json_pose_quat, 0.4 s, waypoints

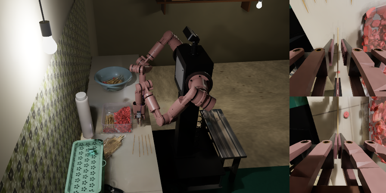R 302 -27 64, 4 17 -98, 98 -21 0, 1. L 329 102 56, -3 -14 -99, 98 -21 0, 15. Camera 444 1559 1282, -8 -82 -56, -99 10 0
{"right": {"position": [0.302, -0.027, 0.064], "rotation": [0.055, -0.775, -0.625, -0.068], "gripper": 0.001}, "left": {"position": [0.329, 0.102, 0.056], "rotation": [0.043, 0.775, 0.628, -0.056], "gripper": 0.015}}

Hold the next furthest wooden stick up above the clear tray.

{"right": {"gripper": 0.000}, "left": {"position": [0.322, 0.069, 0.057], "rotation": [0.044, 0.776, 0.627, -0.056], "gripper": 0.000}}
